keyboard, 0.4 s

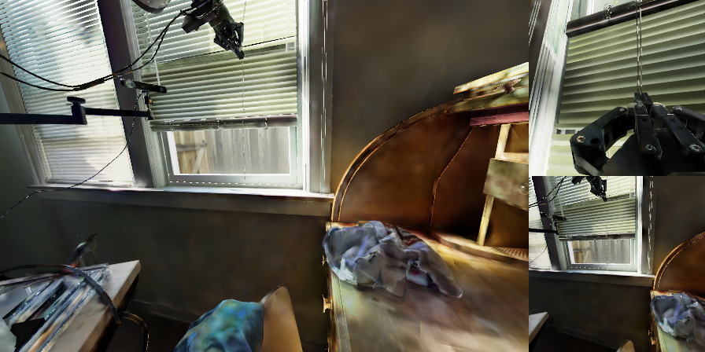R -70 -306 749, 44 64 63, -82 0 57, 5. Camera 316, -1 20 98, 100 6 0

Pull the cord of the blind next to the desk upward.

> d81 f33 s15 k1 e6 j1 x5
